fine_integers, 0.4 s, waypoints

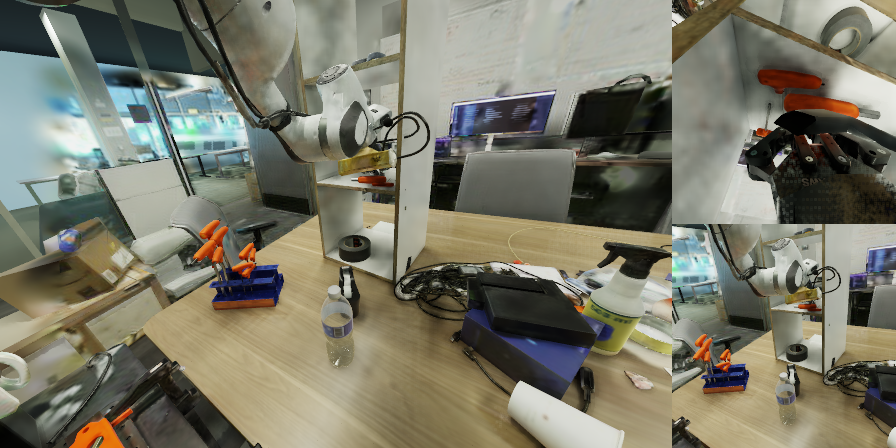R 861 5 332, 69 -1 -73, -18 97 -19, 11. Camera 204 -281 487, 74 54 -41, 56 -83 -8
86088,463,33206,-3086,23687,-1378,1060

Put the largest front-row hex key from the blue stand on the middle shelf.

86328,408,33207,-3134,23711,-1377,0
